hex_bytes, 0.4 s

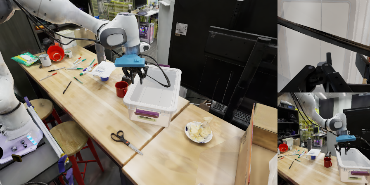R -9 492 723, 13 99 -3, -96 13 25, 44. Camera 699, 0 62 79, 100 0 0

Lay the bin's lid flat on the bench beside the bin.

58B94B7FA88A7F27EC5C4
